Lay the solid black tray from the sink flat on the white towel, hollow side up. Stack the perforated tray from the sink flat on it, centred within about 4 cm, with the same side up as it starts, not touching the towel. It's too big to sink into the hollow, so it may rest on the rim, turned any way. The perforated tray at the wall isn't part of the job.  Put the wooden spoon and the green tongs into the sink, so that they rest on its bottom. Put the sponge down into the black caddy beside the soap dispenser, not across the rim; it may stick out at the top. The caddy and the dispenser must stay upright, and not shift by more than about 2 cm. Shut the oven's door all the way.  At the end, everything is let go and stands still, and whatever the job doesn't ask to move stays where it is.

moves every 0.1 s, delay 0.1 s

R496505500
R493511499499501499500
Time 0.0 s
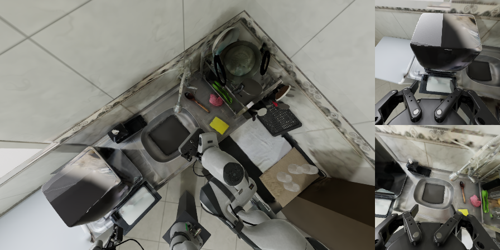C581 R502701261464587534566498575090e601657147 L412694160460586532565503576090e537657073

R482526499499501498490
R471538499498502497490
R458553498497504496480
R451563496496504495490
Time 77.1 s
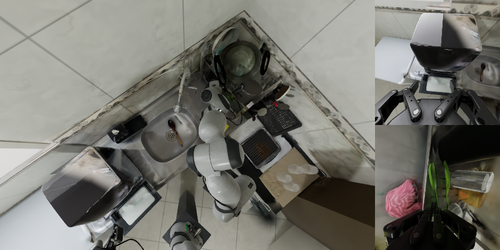C581 R569782353547581535554443561004e525656242 L412694160460586532565503576090e537657073

R496481491504500495496
R492476487506501494496
R486473480506501495496
R482471474505501496496
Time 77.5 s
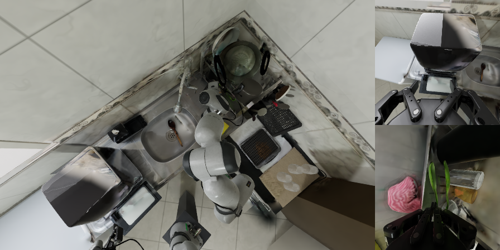C581 R569777351551577538550438560004e521654238 L412694160460586532565503576090e537657073

R474477465502501501496
R467482457499502505496
R465487456497502508496
R465489457497501509496
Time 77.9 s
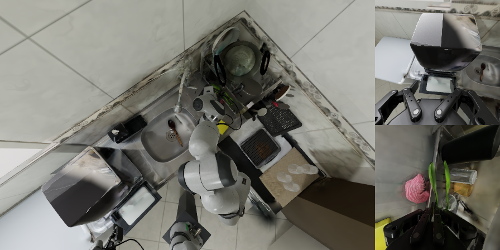C581 R562771340553576538549436560004e517649227 L412694160460586532565503576090e537657073

R472491468498501508496
R479492478499501507496
R488493490500502505496
R494493500502502503496
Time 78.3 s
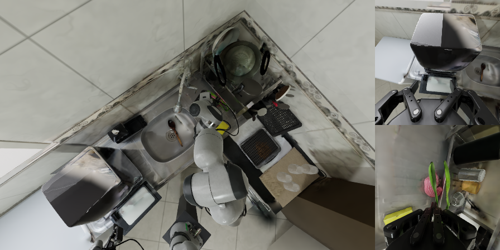C581 R553770329548581534552443563004e523642219 L412694160460586532565503576090e537657073

R498492506503502502496
R499492508503501501496
R498492508503501501496
R498493508503501501496
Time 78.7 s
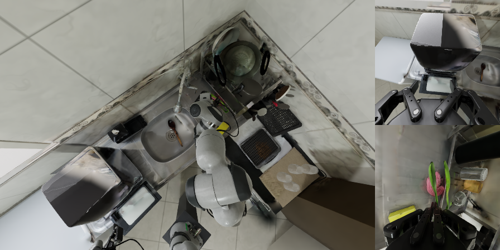C581 R553770327547582533553444563004e525640218 L412694160460586532565503576090e537657073

R497493508503501501496
R497494508503501501496
R498495507
R499497505
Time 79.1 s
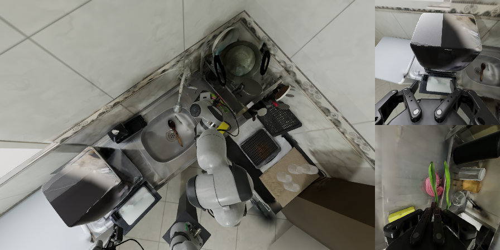C581 R553769328547582534555443561004e525640218 L412694160460586532565503576090e537657073

R499498503
hold
hold
hold
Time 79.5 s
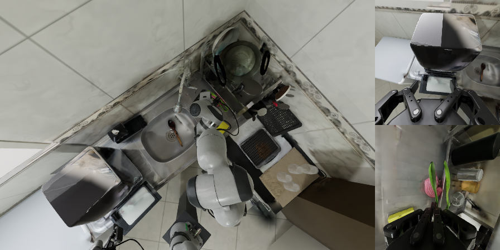C581 R552768329546581535555443561004e526640218 L412695160460586532565503576090e537657073

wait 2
R498502496499500501496
R495504491498500502496
R487508476496500505496
R480513462494501508496
R470518443490502513496
R464521430488503516496
R459522423486503519496
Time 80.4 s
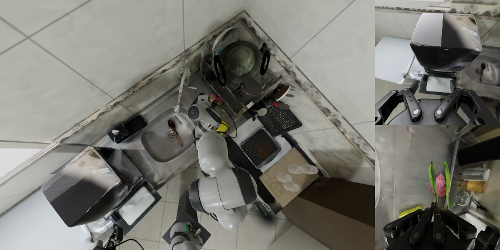C581 R547771322543585532557447563004e529638215 L412695160460586532565503576090e537657073

R455522420486503521496
R450520422485503520496
R447518424485504520496
R441514430486504518496
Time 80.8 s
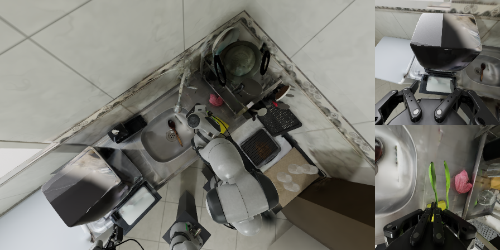C581 R535777302529593521565464567004e542633211 L412695160460586532565503576090e537657073

R437512435487503516496
R434509441487503513496
R432507445487502511496
R431506452488501509496
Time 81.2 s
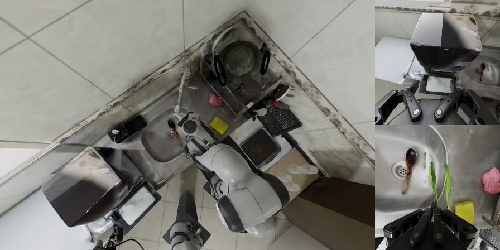C581 R515780284515598510572483567004e549631209 L412695160460586532565503576090e537657073

R431506457489500507496
R432509465490500505496
R433513472491499504496
R434523480493498501496
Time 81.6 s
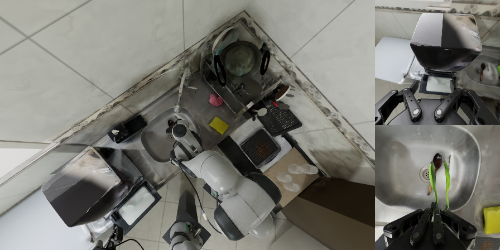C581 R492780268503600497575500567004e543631207 L412695160460586532565503576090e537657073

R435533485494498500496
R437545490494497498496
R439554495494497497496
R448560499494497497496
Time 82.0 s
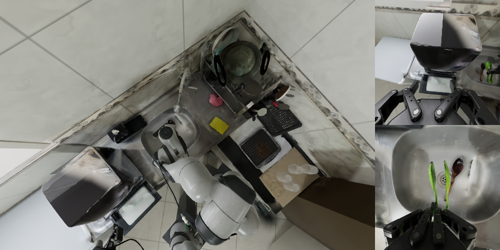C581 R471785260499600491574507567004e527636204 L412695160460586532565503576090e537657073

R454562502494497498496
R466564503495498498496
R474564503495498499496
R484562503496499499496
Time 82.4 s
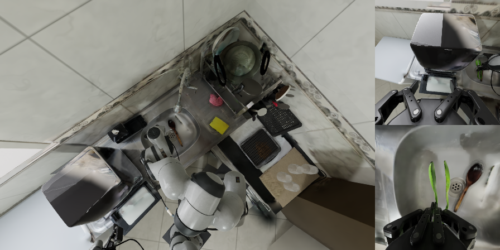C581 R457798259501599488572508569004e508647205 L412695160460586532565503576090e537657073

R490559503497499500496
R496550503
R498542503
R500535503
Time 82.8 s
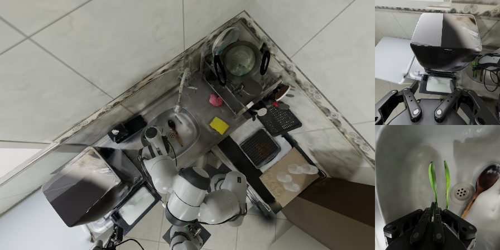C581 R453810259503599486571508569004e500656208 L412695160460586532565503576090e537657073

R501530502
R501527501
R502526501
R503524501
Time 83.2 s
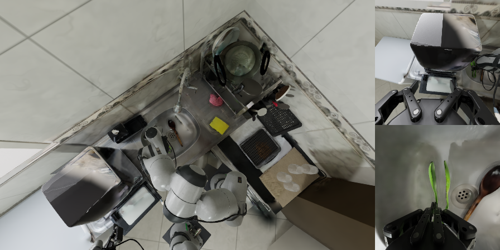C581 R452814260503599486571508570004e497659209 L412695160460586532565503576090e537657073

R503522501
R504521501
R504520501
R504520500
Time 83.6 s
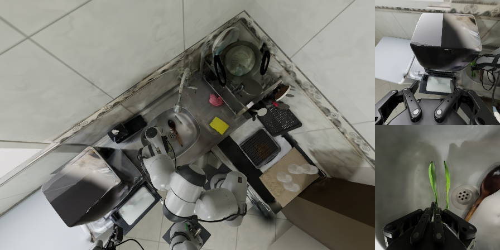C581 R452814260503599486571508570004e497659210 L412695160460586532565503576090e537657073

R504520500
R504518501
R503513501
R500506501
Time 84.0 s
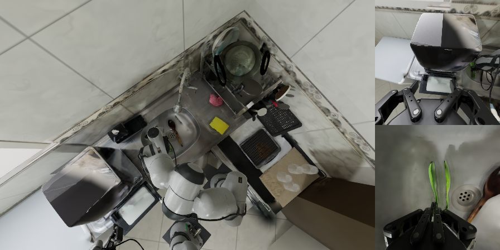C581 R454819260502599485571510569004e496661211 L412695160460586532565503576090e537657073

R498500500
R497497499
R499497499
R500497499
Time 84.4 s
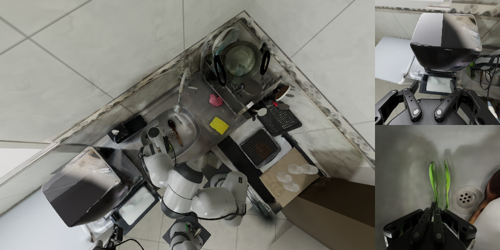C581 R453820260501599485571510569004e495663212 L412695160460586532565503576090e537657073

R501498499
R501498499
R501498498
R501498498
R501498499
R501498499
R501498498500500500519
R501498498500500500519
R501498499500500500519
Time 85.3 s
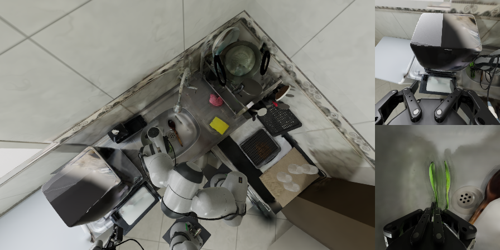C581 R453820260501599485571510569010e495663212 L412695160460586532565503576090e537657073

R501498498500500500507
R501498499
R501498499
R501498498
R502498498
R502499498
R502499498
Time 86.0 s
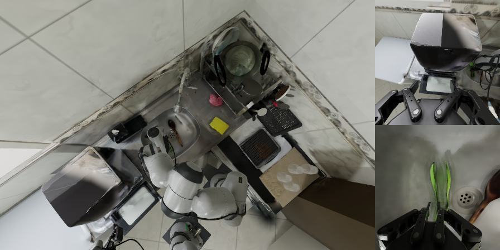C581 R453820260501599485571510569023e495663212 L412695160460586532565503576090e537657073

R502499499
hold
hold
hold
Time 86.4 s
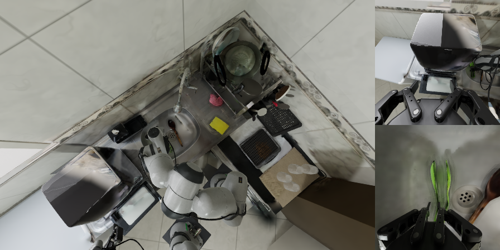C581 R453819260501599485571510569023e495662211 L412695160460586532565503576090e537657073

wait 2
R500494501
R500488501
R502474501
R505463500
R516452498501499498500
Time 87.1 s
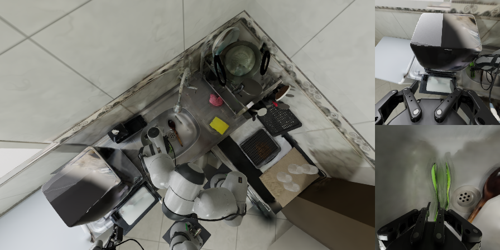C581 R453816260500599486571510570023e497660210 L412695160460586532565503576090e537657073

R527445495502500498500
R542441492504500497500
R552438490505499497500
R562442493504499496505
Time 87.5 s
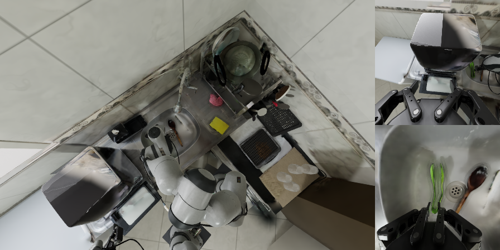C581 R460802262502599490569506572023e506649207 L412695160460586532565503576090e537657073

R566447497504499497505
R570457505502499496520
R572464511500500496516
R571471516499500495528
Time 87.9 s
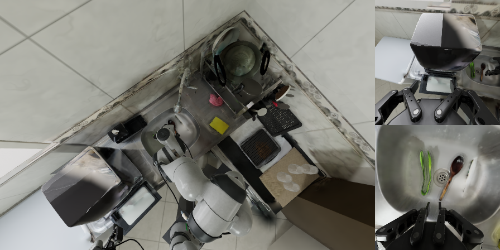C581 R480788262508600494566499575035e525637204 L412695160460586532565503576090e537657073

R571475520498500495515
R570477524497500494528
R571478527497501494516
R572478530496500493531
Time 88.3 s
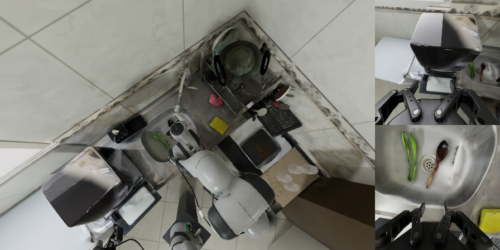C581 R503783267514599491564497577063e542632207 L412695160460586532565503576090e537657073

R572478533496500492519
R573480535495498491518
R574481538494498490505
R574484543492498488500
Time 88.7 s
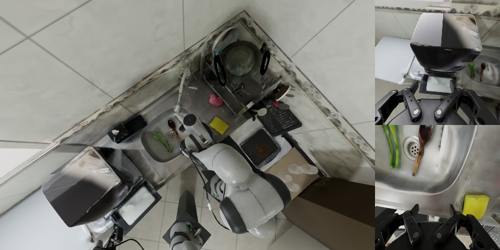C581 R524779273521597485563498577089e550631209 L412695160460586532565503576090e537657073

R574487547490497486500
R569493549491497484500
R562499548491498483500
R550506545493498483500
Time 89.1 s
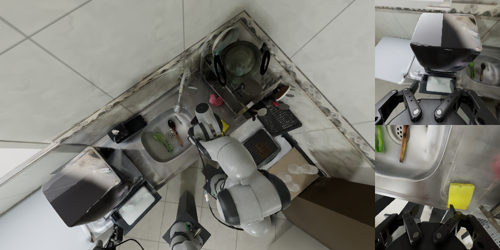C581 R544777280526593476561504579090e548632212 L412695160460586532565503576090e537657073

R540510541494498485500
R529516537496499487500
R522520534497499490500
R516518531498500493500
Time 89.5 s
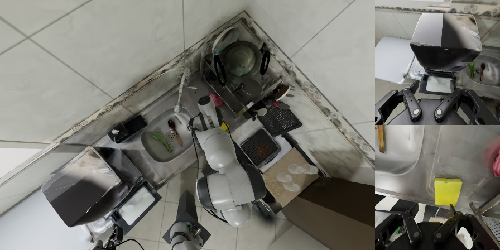C581 R554780287535589471560502580090e533638220 L412695160460586532565503576090e537657073

R512516530500500495500
R509510527501500496500
R506505523501500497500
R504502520501500497500
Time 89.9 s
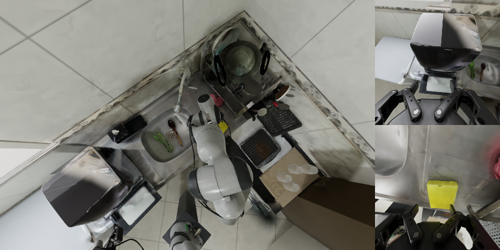C581 R557785290538587469560502580090e527643225 L412695160460586532565503576090e537657073

R503500519
R503500518
R504500518
R504501515
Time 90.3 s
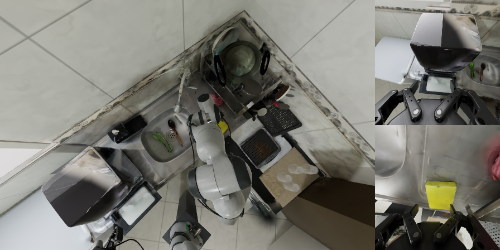C581 R557785291538588470560501580090e526643225 L412695160460586532565503576090e537657073

R503501511
R502501505
hold
R500499498
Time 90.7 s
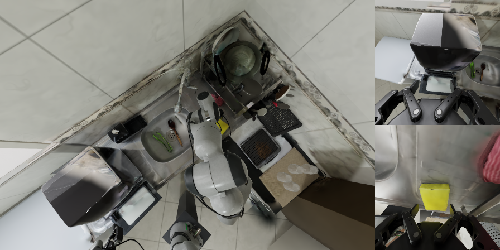C581 R558785295540587471560499580090e524645227 L412695160460586532565503576090e537657073

R499498497
R499497497
R499497498
R499497498
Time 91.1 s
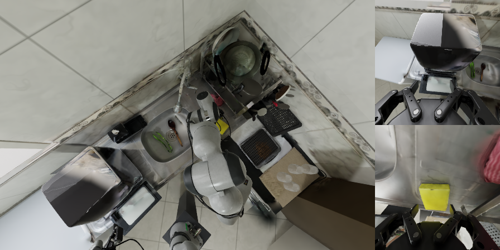C581 R558785295541586470560499580090e523646228 L412695160460586532565503576090e537657073

R498497499
R498497499
R498497499
R499497498
R497502500
R496508502
R495513503
R495517505
R497519507
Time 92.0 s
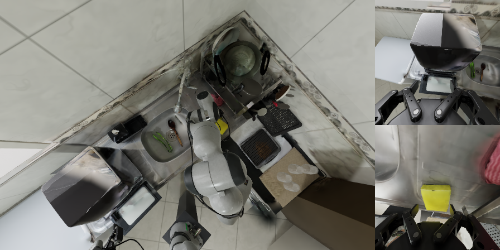C581 R556786295539587470561501579090e523646228 L412695160460586532565503576090e537657073

R500519508
R502520509
R503521510
R503521510
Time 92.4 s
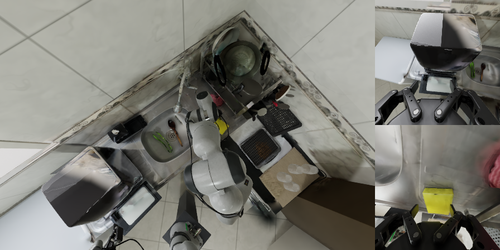C581 R555788295537587469561502579090e523647229 L412695160460586532565503576090e537657073

R504520510
R504520509
R504517509
R504515508
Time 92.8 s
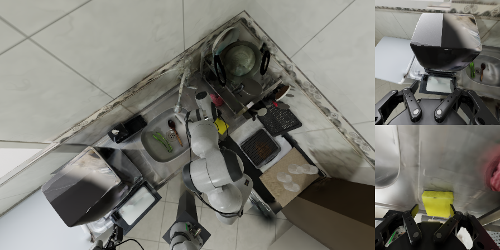C581 R554790295538587469561502579090e521648230 L412695160460586532565503576090e537657073

R505514508
R505513507
R505513507
R505511506
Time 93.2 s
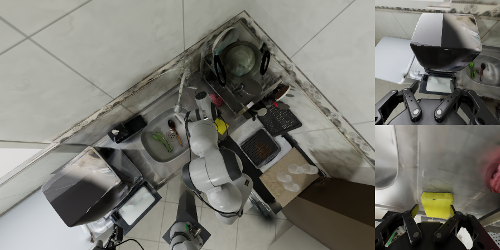C581 R554791296538587469561501579090e521649231 L412695160460586532565503576090e537657073

R504509504500500499460
R502505503500500499460
R500501501500500500460
R499498500500500500460
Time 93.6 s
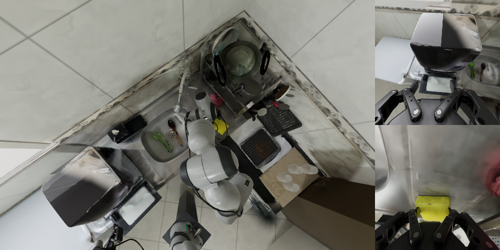C581 R556794297540587470561500579070e519652233 L412695160460586532565503576090e537657073

R499497499500501501460
R499497499500501501460
R499497499500501501460
R499497498
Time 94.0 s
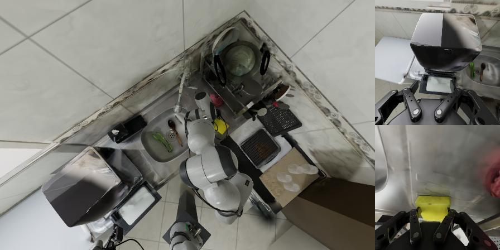C581 R556794298540587470561500579068e518652233 L412695160460586532565503576090e537657073

R499497498
R499497498
R499497498
R499497498
R499497498
R499498498
R499498497
R499498497
R499499497
R500500497
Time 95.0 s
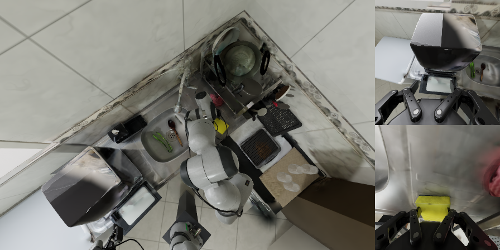C581 R555794298539587470561500579068e519652233 L412695160460586532565503576090e537657073

R500500497
R500501498
R500501498
hold
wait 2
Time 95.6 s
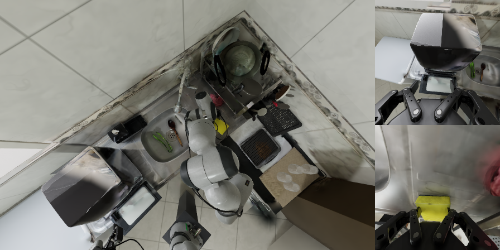C581 R555794297539587469561500579068e519652233 L412695160460586532565503576090e537657073

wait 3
R498494497
R496489494
R492477487
R490466482501499500490
R483459477504499502490
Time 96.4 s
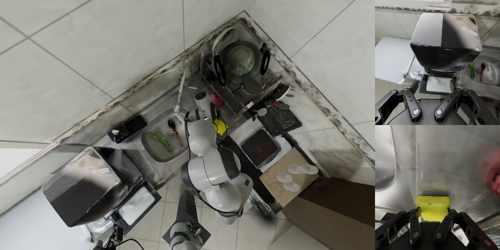C581 R553791296538587469561501579068e521649230 L412695160460586532565503576090e537657073

R475457473507500505490
R463458468510500511490
R453459465512500516490
R444461465515500520490
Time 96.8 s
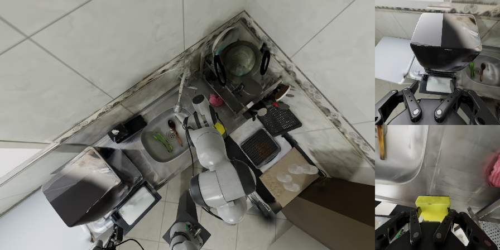C581 R546780289535590475559500580068e532639219 L412695160460586532565503576090e537657073

R436462466517500522490
R428464470517501523490
R423464475517501523490
R421466484516502520490
